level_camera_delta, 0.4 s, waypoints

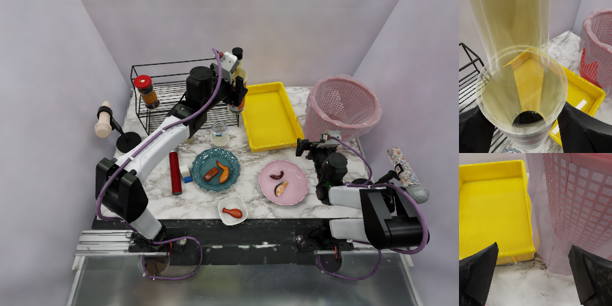R 324 724 473, -4 3 100, 100 1 4, 88. L 26 521 561, 62 11 78, 79 -1 -62, 65. Camera 852, 0 87 49, 100 0 0

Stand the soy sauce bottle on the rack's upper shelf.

R500500500500500500500 L449496605499470501459
